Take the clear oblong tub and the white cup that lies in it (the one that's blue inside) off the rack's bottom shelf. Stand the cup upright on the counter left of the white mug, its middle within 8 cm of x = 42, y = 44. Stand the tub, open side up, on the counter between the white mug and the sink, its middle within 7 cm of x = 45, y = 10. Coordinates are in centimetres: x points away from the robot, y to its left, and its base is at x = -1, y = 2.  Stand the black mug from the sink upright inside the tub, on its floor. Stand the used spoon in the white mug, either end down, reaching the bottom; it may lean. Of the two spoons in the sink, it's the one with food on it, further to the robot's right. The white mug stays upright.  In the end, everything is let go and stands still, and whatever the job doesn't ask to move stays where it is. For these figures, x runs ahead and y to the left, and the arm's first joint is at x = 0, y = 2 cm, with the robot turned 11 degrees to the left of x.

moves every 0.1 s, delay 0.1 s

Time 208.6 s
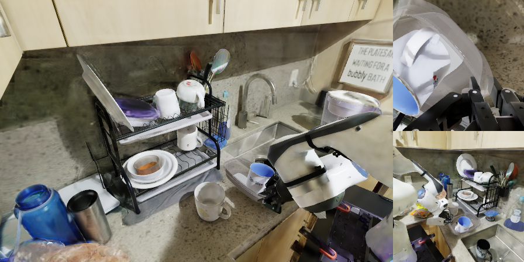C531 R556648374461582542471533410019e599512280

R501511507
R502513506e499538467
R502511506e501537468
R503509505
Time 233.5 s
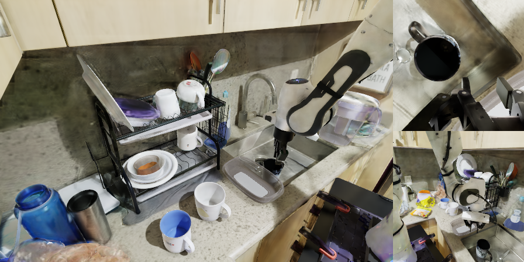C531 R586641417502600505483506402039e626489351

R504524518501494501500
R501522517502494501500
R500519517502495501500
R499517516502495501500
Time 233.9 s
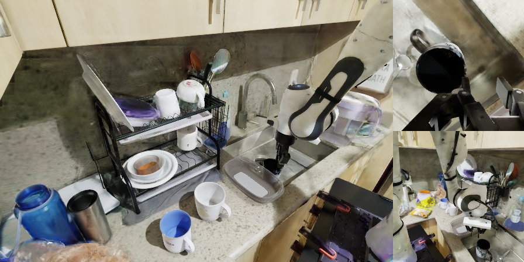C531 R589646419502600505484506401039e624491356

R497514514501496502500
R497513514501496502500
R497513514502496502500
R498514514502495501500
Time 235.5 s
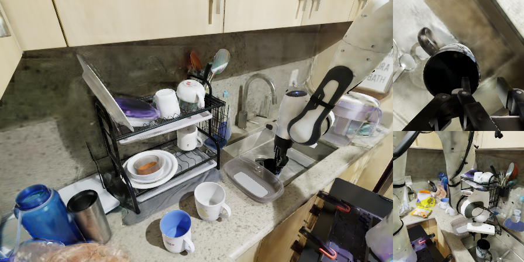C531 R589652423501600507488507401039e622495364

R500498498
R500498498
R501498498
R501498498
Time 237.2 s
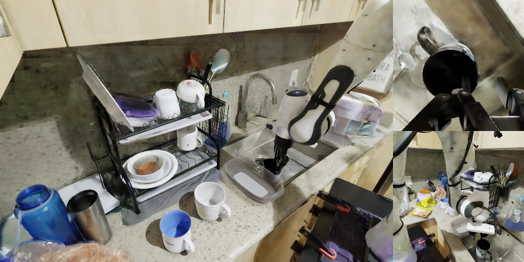C531 R589652423501600507488507401039e622495364

hold
R497512501
R495524501
R494534502
R493542503
R493541506
R494537508
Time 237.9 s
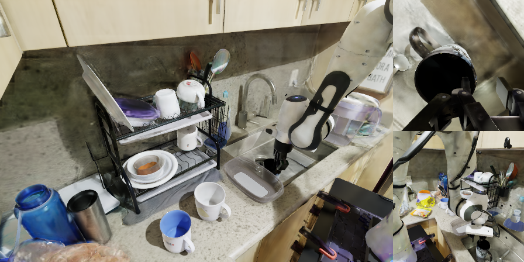C531 R589658421501600506489506401039e620498368

R494527509
R494518509
R494512509502502500460
R495508508502502500460
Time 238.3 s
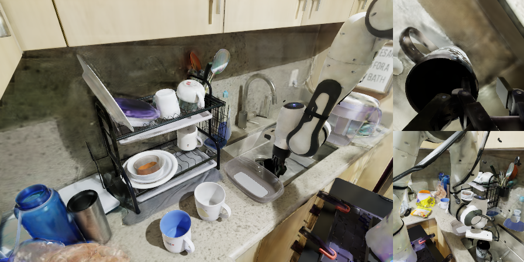C531 R589664422501600505489505401037e617502373

R495507507502502500463
R496507506501501500473
R496507505501501500482
R497507503500501500491
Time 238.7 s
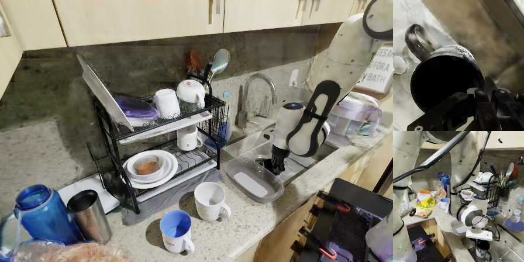C531 R588664423501600507488507401005e616502373

R499506502500500500494
R499506501500500500494
R500506501500500500494
R500506500
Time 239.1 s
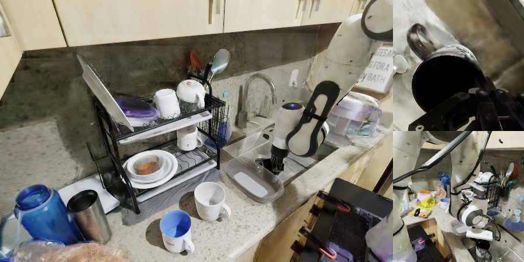C531 R588664424501600507488508401005e616503373

R500506500
R500506500
R500506500
R498494498
R496482496
R494468494
R492454492
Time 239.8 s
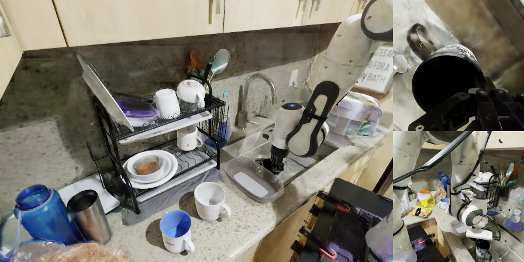C531 R587664423501600507488507401005e616502372

R493441492
R496433491
R500430489
R503431486
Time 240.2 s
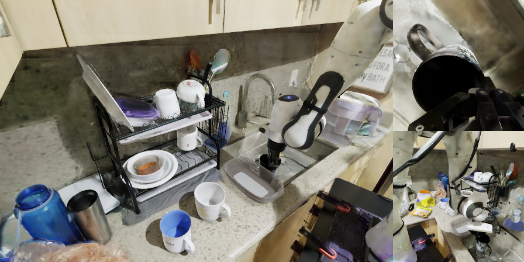C531 R582652423501600507486507401005e619496365

R505432484
R505433483
R505434483
R505435483
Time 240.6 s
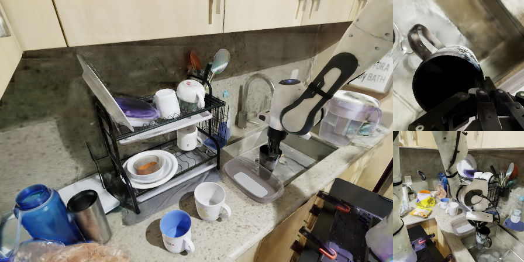C531 R579638421501600507486507401005e624489352

R505436483
R504437483
R501438481
R498439479
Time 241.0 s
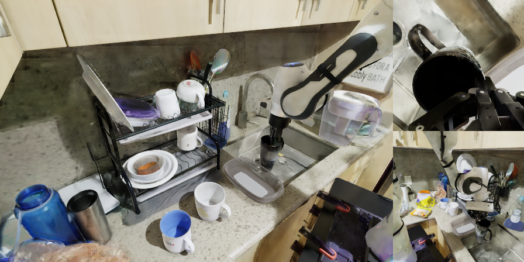C531 R579625420502600507485507401005e629486341

R491444474500497501494
R485448471500497501494
R478458466
R473466463
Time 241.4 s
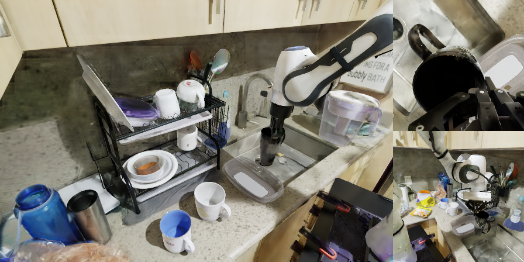C531 R575613415501600507487507401005e633484330

R470475461
R469481461
R470487462
R470490463
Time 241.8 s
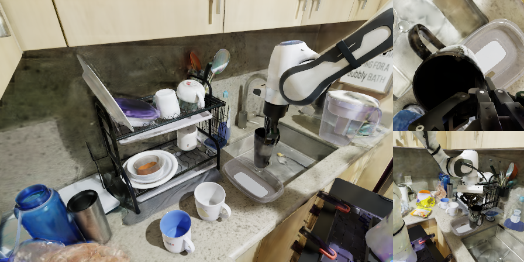C531 R565609405501600508488508401005e634484325

R473500466
R475508469
R482520478
R489526487
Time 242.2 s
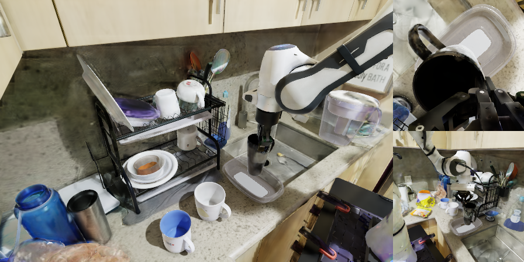C531 R555612395501600507488507401005e632484326

R495525494
R501522498
R503517500
R504512500
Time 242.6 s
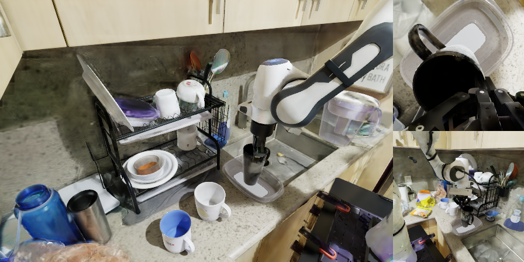C531 R553621393501600505488505401005e627485332

R504508501
R505505501
R506502502
R507502502
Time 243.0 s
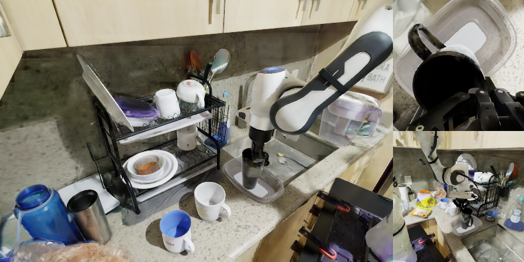C531 R552624393501600506488506401005e625485335

R507504501
R508507500
R509508500
R510507499
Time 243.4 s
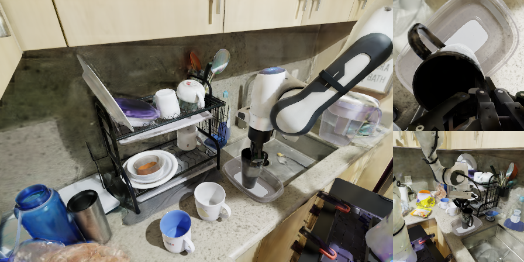C531 R551625393500600507488507401005e625486335

R511507499
R511507499
R511507499
R511507499
R511507498
R511507498
R511507498
R511507498499500499534
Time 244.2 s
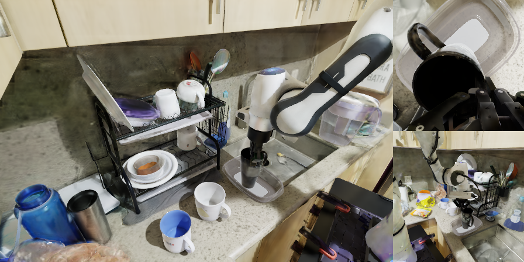C531 R551625393500600507488507401005e625486336

R511507498499500499534
R511507498499500499533
R509503499500499499524
R505498500501499500515
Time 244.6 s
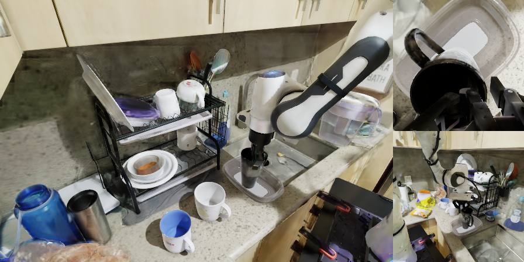C531 R553627393501600506487506401029e624486336

R502495500501498500506
R502494501
R502494501
R502495501
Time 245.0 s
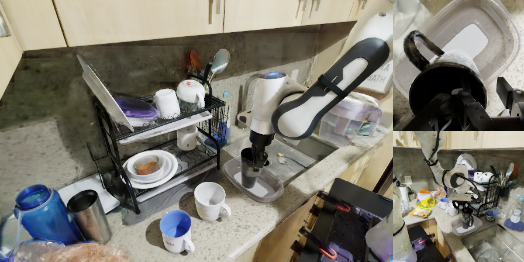C531 R554627393500600506488507401040e624486336

R502496500
R502498499
R502500498
R501501498
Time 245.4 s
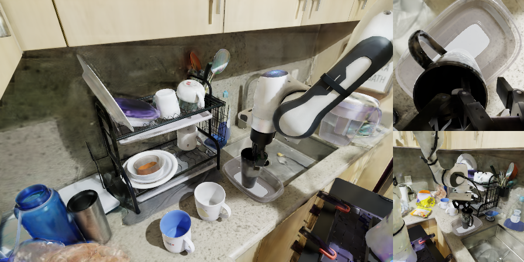C531 R554626393500600508488508401040e625486335

R500488499
R500475499
R503463503499502500500
R505455508
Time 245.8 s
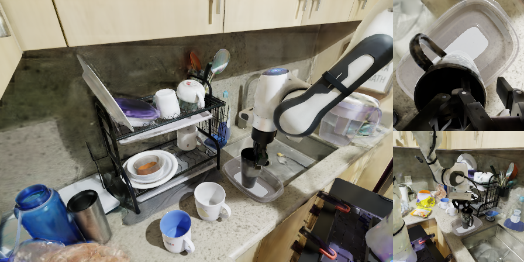C531 R555624393501600507488507401040e627485333

R514462517500504500500
R522472524500506500500
R528485530499507499500
R532495533498508499500
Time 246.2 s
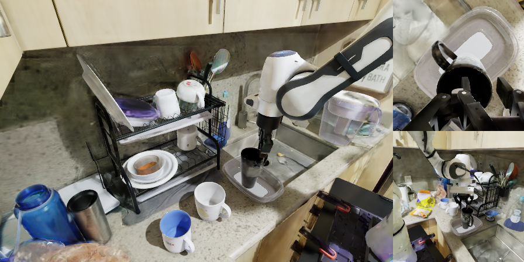C531 R561613399502600508484508402040e632484325

R533500534498508499500
R533502535499508499500
R533503535499507499500
R533505535499507498500
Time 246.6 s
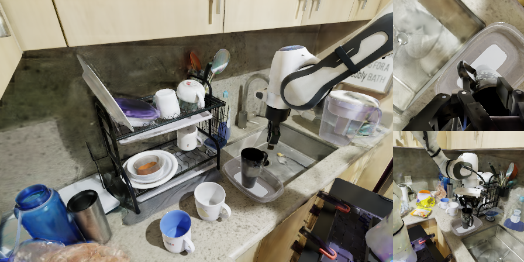C531 R570612407503600507476507403040e633484326

R532509535499507498535
R532513536499507498535
R530517537499507498533
R528520539499507498524
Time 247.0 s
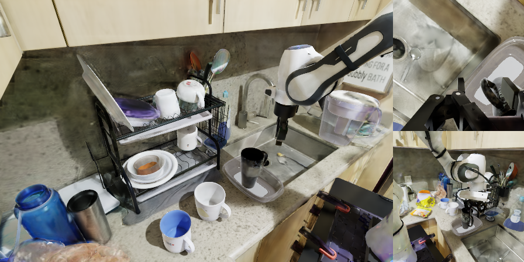C531 R581613415505600506469507405055e634484328

R526524540500506499515
R525527541500506499506
R524531540500506499500
R524533540500507499500
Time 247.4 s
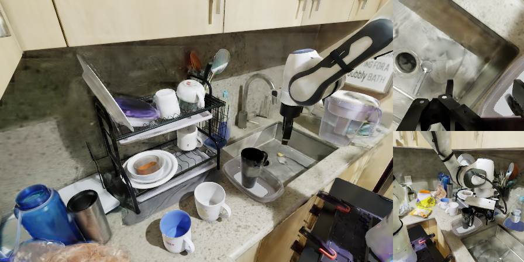C531 R592619424507600505462508408075e632485336

R523535539500507499500
R523536539500507499500
R523536539500507499500
R523536540500508499500
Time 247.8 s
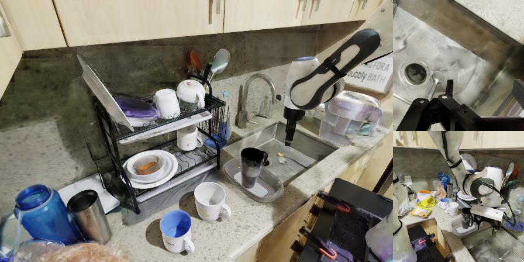C531 R601627432508600504457507410075e631487347

R524537540500508498500
R525537540500509498500
R525538539500509498500
R525539539501509498500
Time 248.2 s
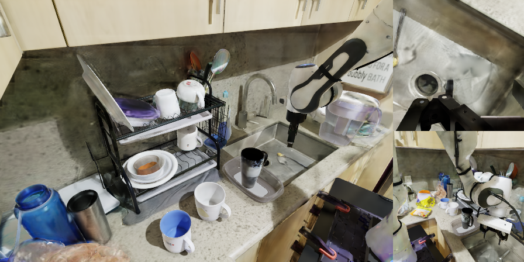C531 R609635440509600503451507413075e631490357

R526539539501509498500
R526539539501509498500
R527540539501508498500
R527540539501508498500
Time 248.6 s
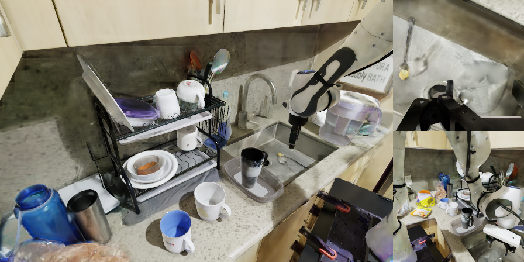C531 R616642447510599502446507416075e631495366

R527541539501508498500
R528541539501508498500
R528541539501508498500
R529542539501508498500
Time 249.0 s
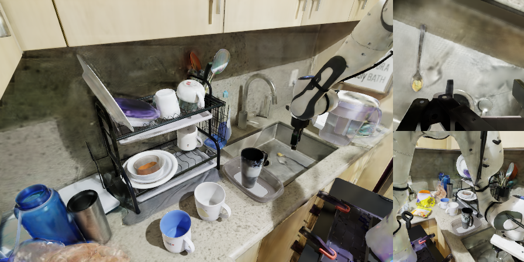C531 R624650456511599501441508420075e631501376

R529542538500508498500
R528543538500508498500
R528543537500508498500
R528544536500508498500
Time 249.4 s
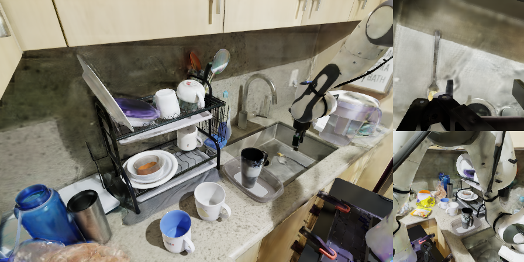C531 R634659465512599501436508424075e633509386

R527545535500508498500
R527547534500508498500
R525547531500507498500
R522546528500507498500
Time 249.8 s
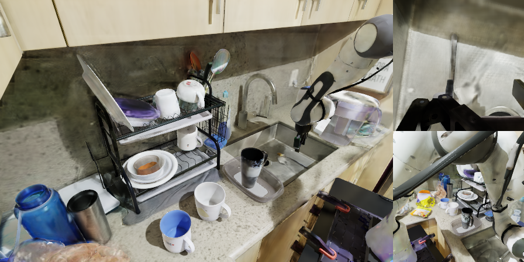C531 R641666472513599500432509428075e635517392

R518541523500505498500
R514538519500504499500
R511534515500503499500
R509531512
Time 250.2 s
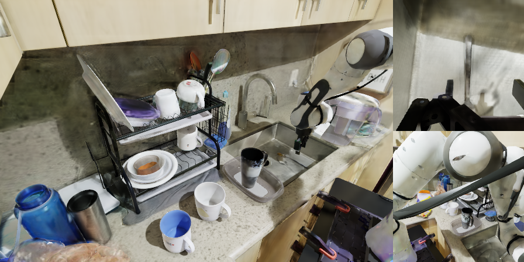C531 R646674477514599500429510430075e636525398

R507528510
R506526509
R504523507
R504522506
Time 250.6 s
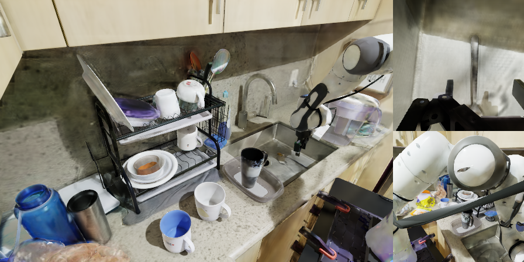C531 R648679480514599500429510431075e637530400

R504522506
R505523506
R505522505
R504520504
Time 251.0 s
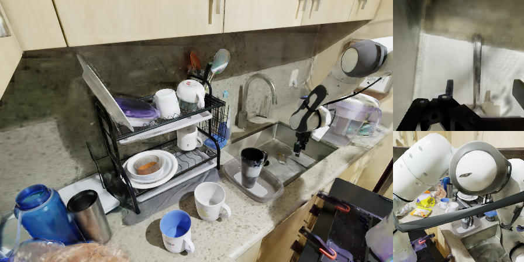C531 R649681480514599499428510431075e637532401

R503517504
R502515503
R501514503
R501513502
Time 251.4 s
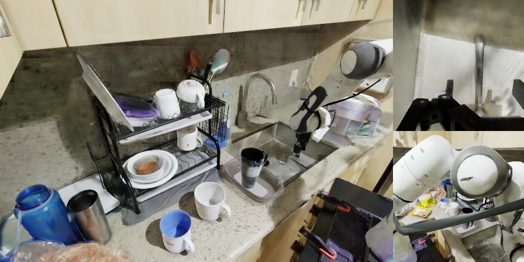C531 R649683481514599499428510431075e638533402

R501510502
R501506502
R501501502
R500498501
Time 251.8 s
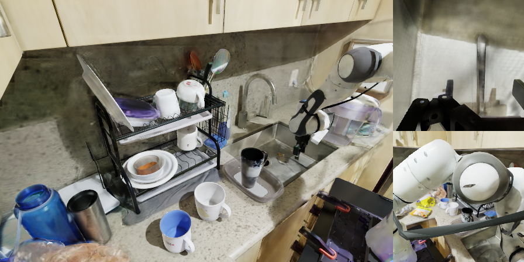C531 R650686481514599499428510431075e638536403

R500497500
R499497499
R499498498
R499498498
R499498498
R500498498
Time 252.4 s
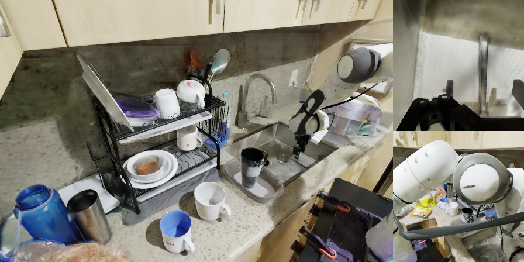C531 R650686482515599500428510431075e637536403

R500498498
R500498497
R500498497
R500498497
R500498497
R500498497
R500498497
R500499498
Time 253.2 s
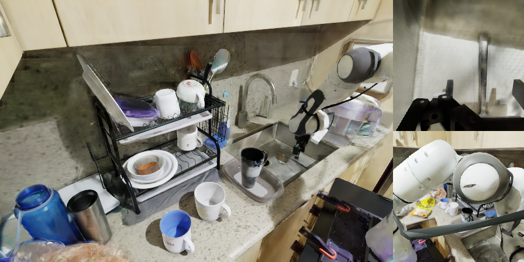C531 R650686482515599500428511431075e637536403

hold
hold
hold
hold
R501503499500500500465
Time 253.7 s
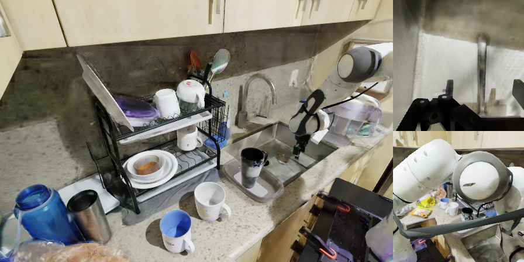C531 R650685481515599500428510431075e637536403

R501506498500501500465
R501507498500501500467
R502509499500501500477
R502511500500501500486
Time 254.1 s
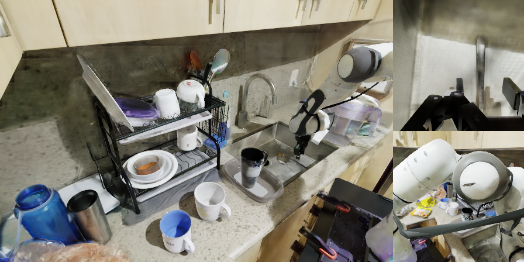C531 R650686480515599499428510431049e637536403

R502511501
R502514501
R503515501
R503515502
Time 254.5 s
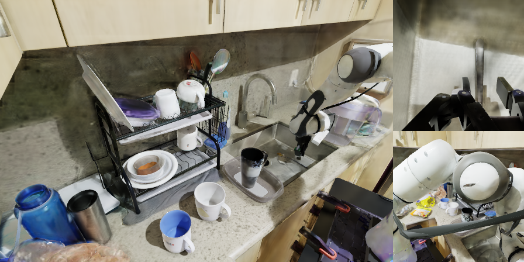C531 R650687479515599498428509431040e637536403

R503516502
R502517504
R502516505
R502517505
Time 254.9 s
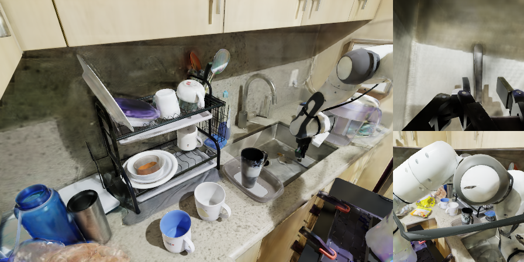C531 R651689478515599497428509431040e637538404

R502517506
R502516507503501500500
R501517508
R501518508
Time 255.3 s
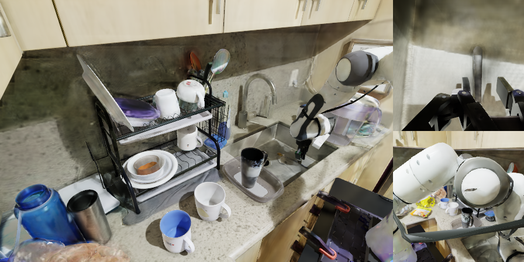C531 R651692477515599497428509431040e637539404

R501517508
R500518509
R500518510
R500517511
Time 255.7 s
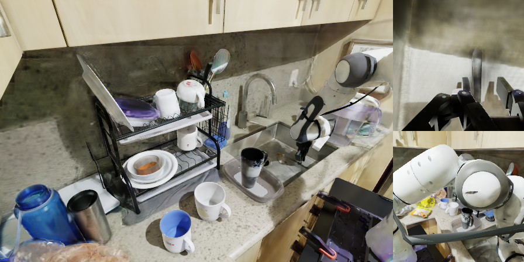C531 R651694476515599497428509431040e637540405

R500516511
R500515511
R500514511
R500513511
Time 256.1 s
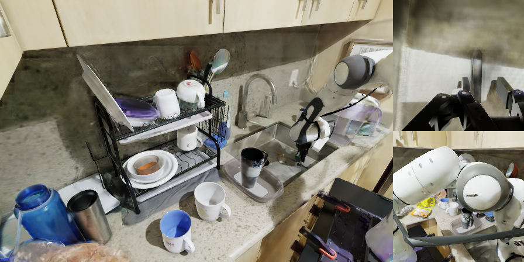C531 R651695476515599497428509431040e637542405

R500513511
R500513511
R500513511
R500513511
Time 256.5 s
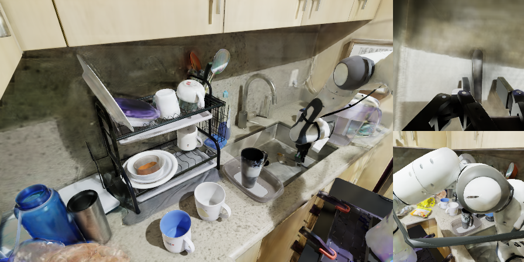C531 R651696476515599497428509431040e637542405

R500513511
R500513511
R500513511
R500513511
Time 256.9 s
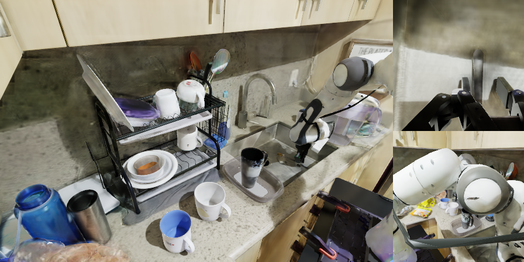C531 R651697476515599497428509431040e637543406

R500513510
R500513510
R500513510
R500513510
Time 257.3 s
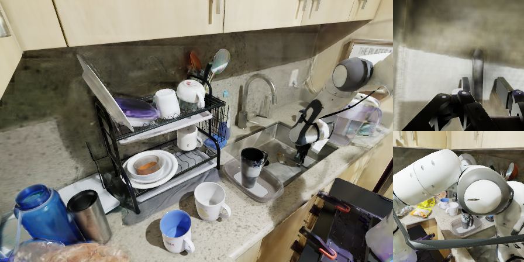C531 R651698476515599497428509431040e637544406

R500513511
R500514511
R500515510
R500515510
R500516510
R500517510
R500500500500500500500
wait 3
R500500500500500500460
R500500500500500500460
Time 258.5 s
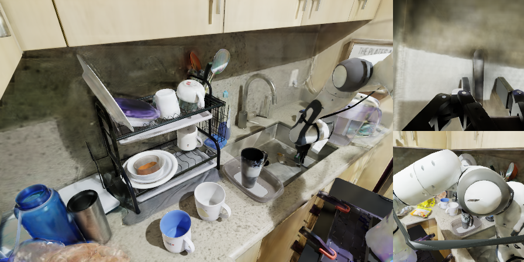C531 R651698477515599498428509431038e637544406

R500500500500500500462
R500501499500500500472
R500501499500500500481
R500501500500500500489
